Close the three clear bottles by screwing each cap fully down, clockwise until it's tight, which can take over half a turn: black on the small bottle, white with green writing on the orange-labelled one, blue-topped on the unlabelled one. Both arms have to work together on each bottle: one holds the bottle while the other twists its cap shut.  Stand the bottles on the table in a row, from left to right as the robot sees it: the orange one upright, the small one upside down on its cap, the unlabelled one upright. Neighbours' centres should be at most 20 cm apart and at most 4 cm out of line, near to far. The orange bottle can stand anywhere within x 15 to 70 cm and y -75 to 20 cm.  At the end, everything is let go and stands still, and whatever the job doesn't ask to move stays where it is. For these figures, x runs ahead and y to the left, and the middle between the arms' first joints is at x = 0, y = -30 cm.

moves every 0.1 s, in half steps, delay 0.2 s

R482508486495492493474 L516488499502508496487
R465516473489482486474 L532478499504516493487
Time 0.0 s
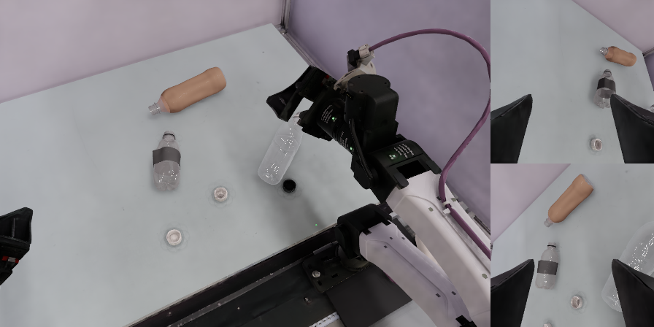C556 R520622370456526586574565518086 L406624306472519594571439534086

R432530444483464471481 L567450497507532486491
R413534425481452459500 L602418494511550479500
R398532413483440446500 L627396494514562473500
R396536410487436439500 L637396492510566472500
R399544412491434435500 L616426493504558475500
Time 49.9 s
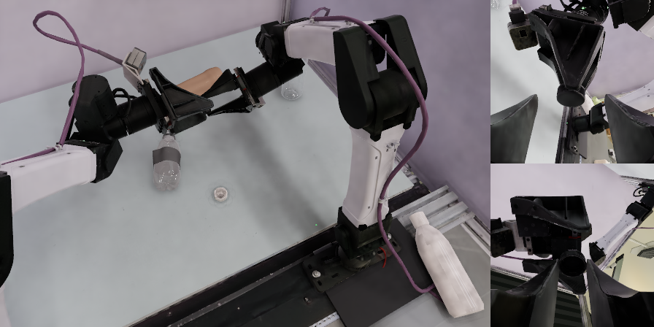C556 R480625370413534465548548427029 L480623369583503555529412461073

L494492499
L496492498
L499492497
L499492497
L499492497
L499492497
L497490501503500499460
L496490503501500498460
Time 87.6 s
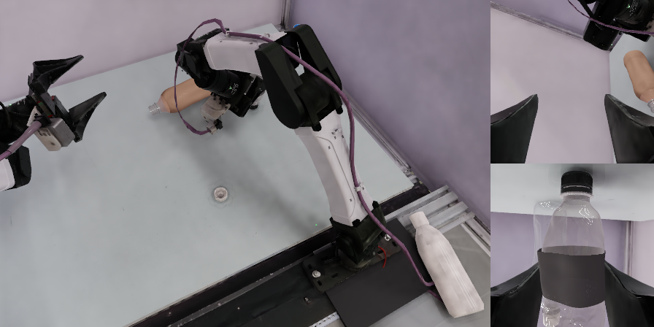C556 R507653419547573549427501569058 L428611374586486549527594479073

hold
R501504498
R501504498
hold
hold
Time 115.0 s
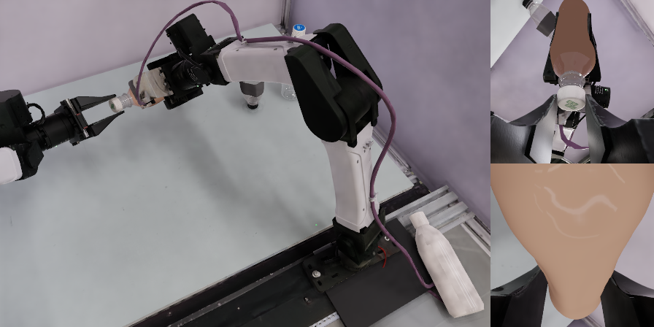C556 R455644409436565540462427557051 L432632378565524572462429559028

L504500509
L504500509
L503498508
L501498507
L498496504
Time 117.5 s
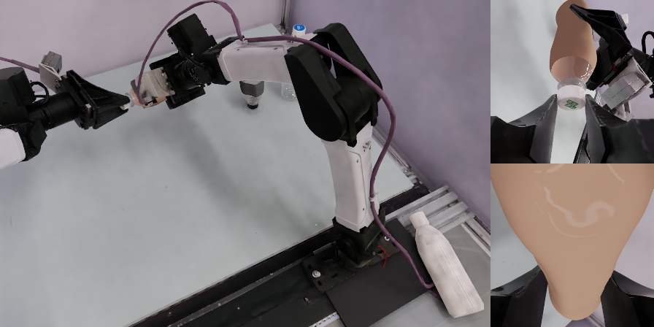C556 R457645410437566541462428558051 L435633382566523572557423472028

R492494498 L501488494608534626490
R493496496 L501490494610534627490
R494496499 L503490495610534627490
R496496500 L502492496612534628490
R497496501 L501490498585526596490
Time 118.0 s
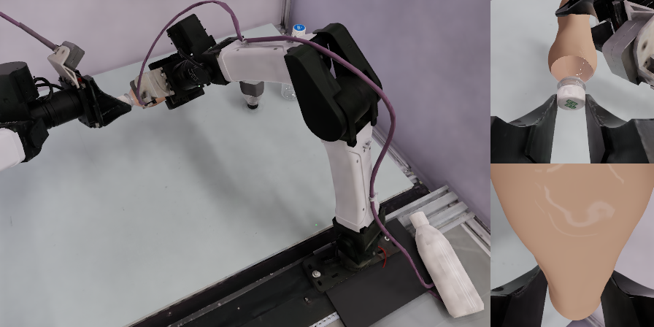C556 R456645409436566540461428557051 L435633381565523572575493434028

L502490501558518566490
R504502500498502499460 L504488500538512540490
R504504500498502499460 L508486497525508526490
R505504498497502496460 L512486495519506519490
R505504498497502496460 L512486495517506515490
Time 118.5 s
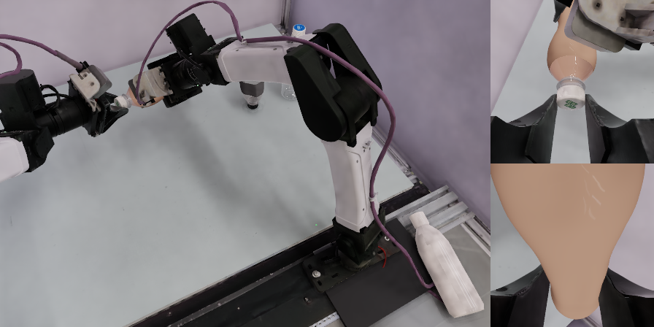C556 R455644410435564541463426557046 L434634381564524573563538433028

R505504498 L512486495514506512490
R505504498 L509486496509504509490
R504506500 L508488497506504505490
R505506498 L508488497504504502490
R505508498 L508490497
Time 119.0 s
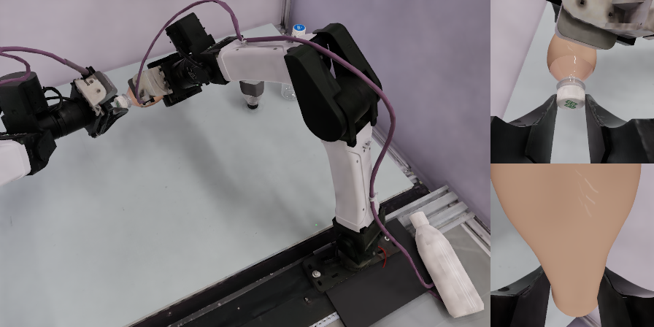C556 R455643410435564541463426557044 L434633381562525575560547435028

R506510497 L509494496
R505510498 L508494497
R505508498 L506492497
R504506500 L505492498
R503506499 L505492498
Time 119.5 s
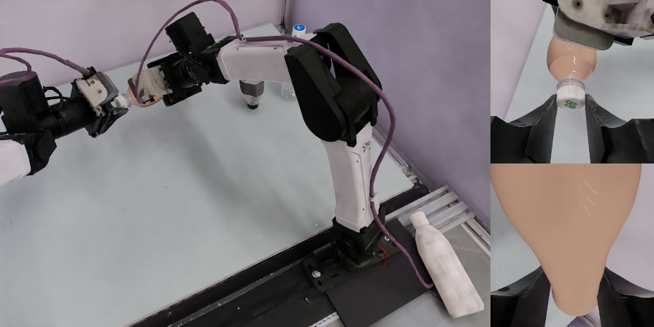C556 R455643409435565540463427557044 L434633381562525574560547435028

R502504501 L505490498
R502504501 L504490500
R502504501 L503492499
L503492499
L503492499
L503492499
L503492499
L502492501
L502494501
L502492501
L502494501
L502494501
L502494501
L502494501
L502494501
L502494501
L502494501521508520490
L502496501541514542490
L503496499559520564490
L503498499572524578490
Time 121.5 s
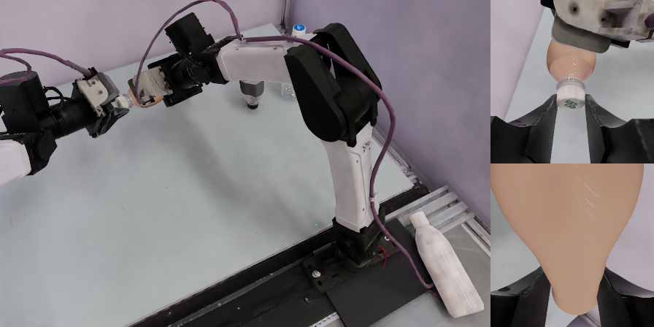C556 R455643409436565541463427557043 L434633380563524574554554436028

R504504502 L504500500559520564490
R505504503 L501506503543514547490
R504506500 L497512505526508532490
R505506498 L495514504518504525490
R505508498 L495516504514502521490
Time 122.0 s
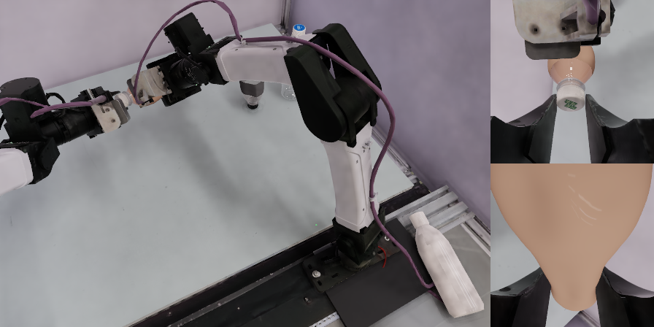C556 R455643410436564542463426557043 L435631380565522573533578447029

R505508498 L494516503513500518490
R504508497 L494516503510500516490
R504508497 L493516505505498512490
R502506496 L491516504501496507490
R502504496 L488516505496494503490
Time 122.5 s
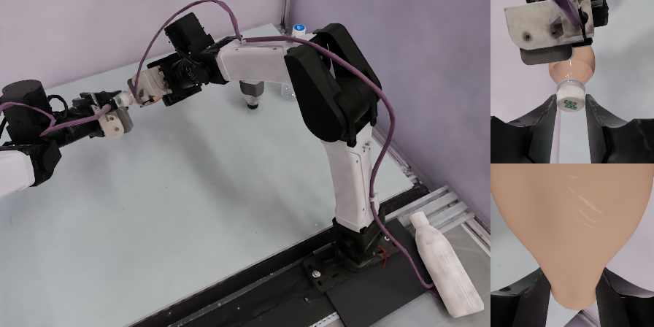C556 R455643410436565541463427557043 L436630380566522572525584452029

R500504496 L489516503496494500490
R499504497 L488516505494494499490
R499504497 L488514505494494499490
R499502497 L487514504494494499490
L488514505494494499490
L489514503494494499490
L489514503494494499490
L489512503494494499490
L489512503495494497490
L491512504495496497490
L492510503496496498490
